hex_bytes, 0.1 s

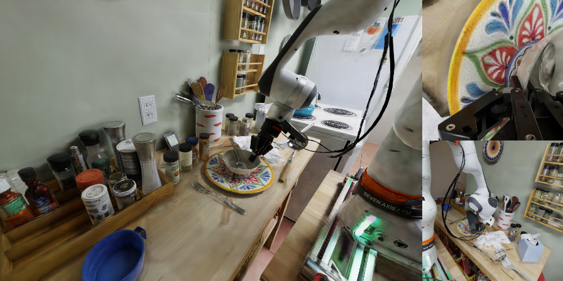R 182 361 557, -45 85 -29, -74 -53 -42, 7. Camera 408, 2 46 89, 100 -4 0

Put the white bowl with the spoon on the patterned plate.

7F98067FE800800800FFF
